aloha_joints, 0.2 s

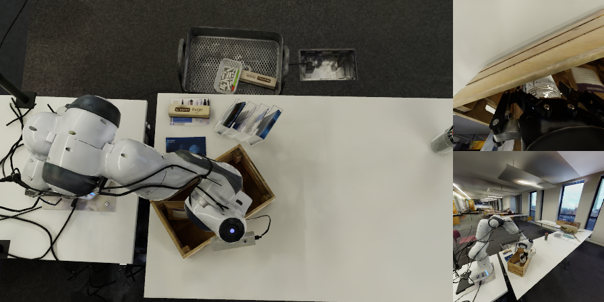R joints -20 19 3 -132 23 138 -137, 464 -99 80, -9 31 -95, -98 -21 2, 88. Camera 485 -289 1517, -1 26 -97, 100 4 0
[-0.357, 0.330, 0.052, -2.303, 0.396, 2.404, -2.396, 1.00]

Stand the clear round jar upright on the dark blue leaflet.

[-0.373, 0.325, 0.068, -2.314, 0.439, 2.408, -2.439, 1.00]
